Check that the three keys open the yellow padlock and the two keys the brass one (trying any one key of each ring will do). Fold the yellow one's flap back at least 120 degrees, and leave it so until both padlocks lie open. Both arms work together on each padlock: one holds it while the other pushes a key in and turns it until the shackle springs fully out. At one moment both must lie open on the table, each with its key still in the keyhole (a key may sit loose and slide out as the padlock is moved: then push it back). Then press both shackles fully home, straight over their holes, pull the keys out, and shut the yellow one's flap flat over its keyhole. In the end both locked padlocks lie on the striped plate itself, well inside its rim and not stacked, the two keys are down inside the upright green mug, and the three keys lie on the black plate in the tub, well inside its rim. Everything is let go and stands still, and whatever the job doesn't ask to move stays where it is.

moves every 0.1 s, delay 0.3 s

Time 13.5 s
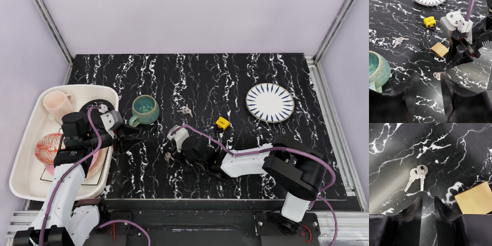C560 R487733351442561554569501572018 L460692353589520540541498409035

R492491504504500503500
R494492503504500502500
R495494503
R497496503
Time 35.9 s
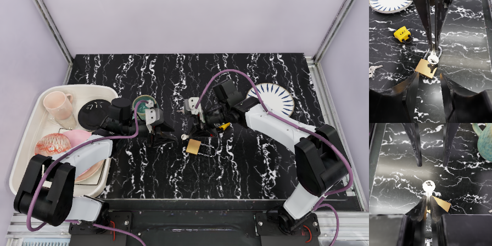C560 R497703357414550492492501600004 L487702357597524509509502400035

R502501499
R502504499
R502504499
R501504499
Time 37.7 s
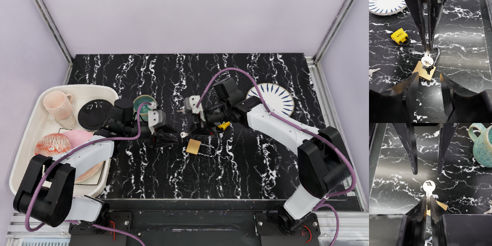C560 R497701357413549493491498600005 L490701355597525507506506400035

L504503511511495504500
L505502511509495503500
L506501511508496502500
L505500511507496502500
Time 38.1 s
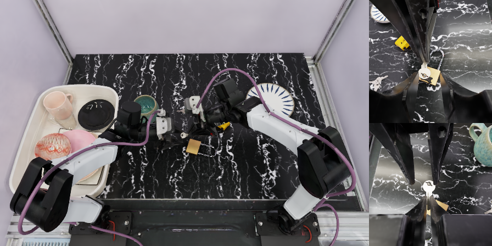C560 R497701357413549493491498600005 L494701354595528510504519402035

L502500511506496501500
L500500512506496501500
L500500511505497501500
L500500511505497501500
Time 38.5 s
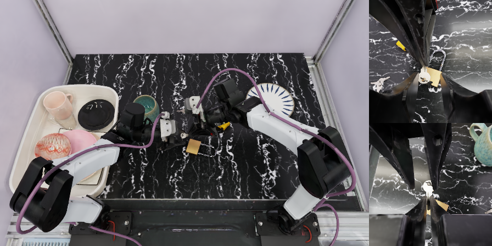C560 R497701357413549493491498600005 L496701354595530511505523403035

L500500510505497500500
L500499509504497500500
L500499507503498500500
L500500504
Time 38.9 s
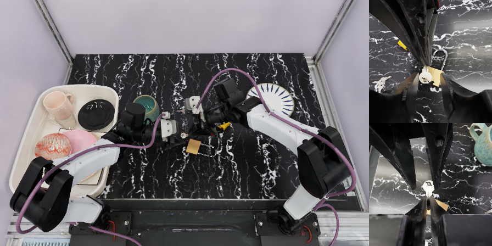C560 R497701357413549493491499600005 L496702355594530513506524403035

hold
hold
hold
hold
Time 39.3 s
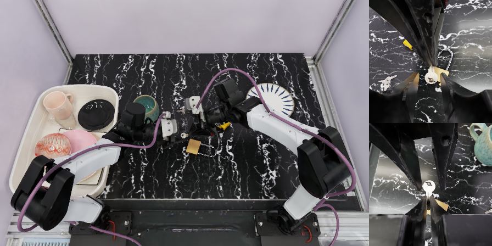C560 R497701357413549493491499600005 L496702357594530516508527404035

L500500499500501500465
L500500499500501500465
L500499499500500500478
L500499501500500500483
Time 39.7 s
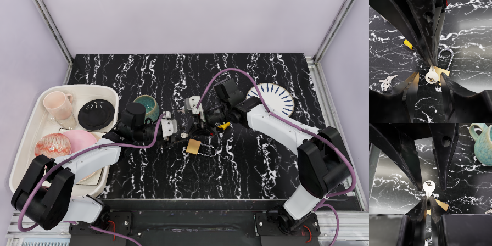C560 R497701357413549493491498600005 L496702357594530516508527404029

L500499501500500500483
L500499501500500500483
hold
hold
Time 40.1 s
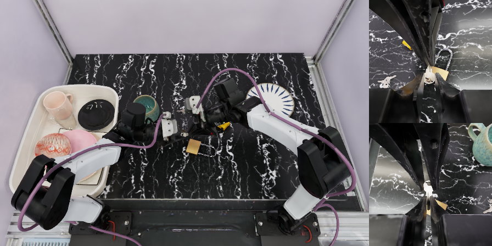C560 R497701357413549494491497600005 L496702356594530515507527404019

hold
hold
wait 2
R500501499499500500514
R500500499499500500512
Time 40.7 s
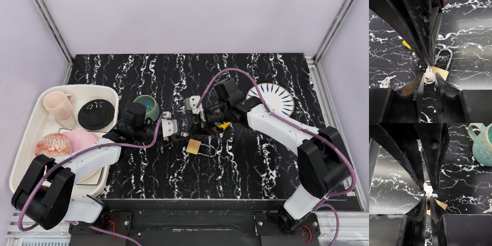C560 R497701357413549494491497600005 L496702356594530515507527404019

R500500499499500500510
L499501498
R498498501 L499503498
R498498501 L499503498
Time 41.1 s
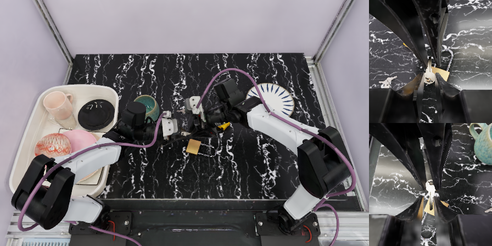C560 R498702357414550493491499600016 L496701357594530516507528404019

R510495503 L499503498
R521491505 L499503498
R529498507500503499500 L488500496
R534504510501507497500 L478497493
R517522509502515498529 L471495481499498501490
R502542507502522498529 L467497468498496502490
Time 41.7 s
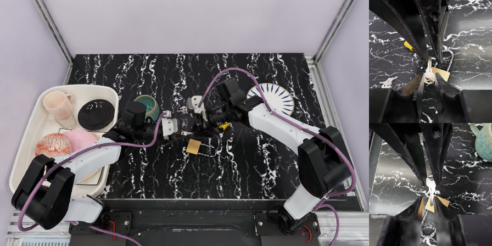C560 R501702357414550493493501600016 L496701357594530516507528404019

R491553511502528500540 L472505457496496503490
R483548521505532504530 L476512458494495505490
R483534528508527507524 L483518473492496506490
R487528530509521507509 L489523484491496506490
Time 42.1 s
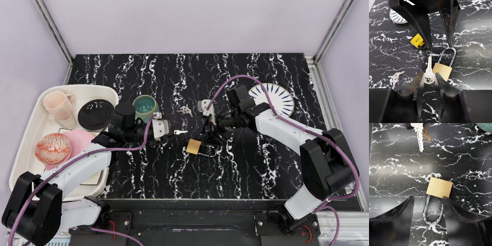C560 R508713356416555501506507600046 L490695354594527520511533406019

R490511528510514507500 L494525491490498505490
R492497523510509506500 L496523493491498504490
R493489518509505505500 L497521493492499504490
R494490513508504503500 L497520493492499503490
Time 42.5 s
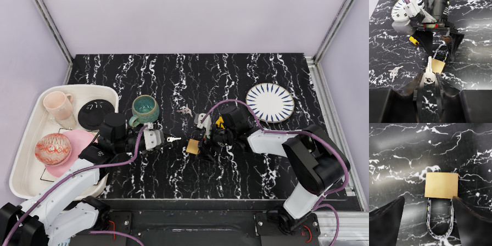C560 R506730357419555518527509596073 L485693348593527524514534407019

R496493509506503502500 L497518494493499503490
R497495508505503501500 L498512495495500502490
R498496506504502501500 L499504498
R499498504503501500500
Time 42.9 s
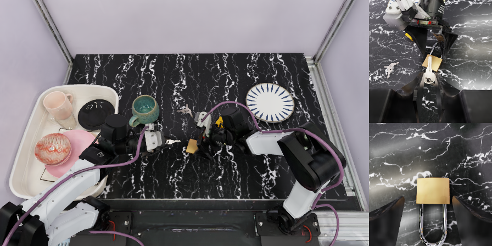C560 R504729361418552523531506595073 L484697347592530523514531406019

L501498500
L501497500
L501497501
L501497501
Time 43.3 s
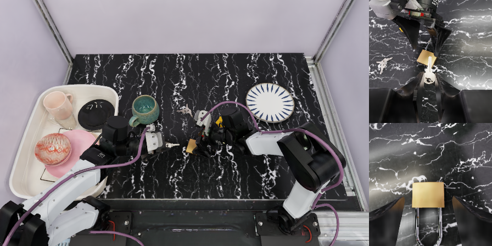C560 R504728363418550527533503594073 L484699346592533522513527405019

L501497500
L501497500
L501496500
L501497500
L501496501
L501497500
L501497500
L501497500
L501497500
L501497500
L501497501
L501497501
L501497501
L500497501
L500497501
L500497501
